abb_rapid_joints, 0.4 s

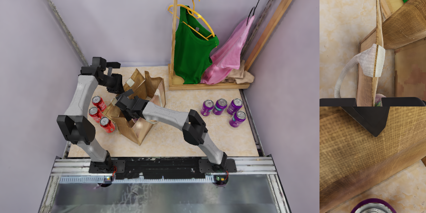R joints 64 127 116 -45 23 24, 275 153 119, 58 29 -76, 53 -85 7, 63. L joints -3 98 99 -67 30 10, 347 208 212, 31 -52 -79, -40 -83 39, 3. Camera -159 -17 942, 50 3 -86, 0 -100 -3
T_ROB_R: MoveAbsJ [64.5,127.3,116.5,-45.1,23.4,23.8], vmax, fine, tool0;
T_ROB_R: g_MoveTo 62.5;
T_ROB_L: MoveAbsJ [-3.2,98.4,99.0,-67.4,30.3,10.3], vmax, fine, tool0;
T_ROB_L: g_MoveTo 2.9;

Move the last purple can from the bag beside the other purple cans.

T_ROB_R: MoveAbsJ [61.7,120.6,128.1,-53.6,21.5,19.7], vmax, fine, tool0;
T_ROB_R: g_MoveTo 45.6;
T_ROB_L: MoveAbsJ [-3.3,98.5,98.7,-68.3,29.7,10.0], vmax, fine, tool0;
T_ROB_L: g_MoveTo 0.0;
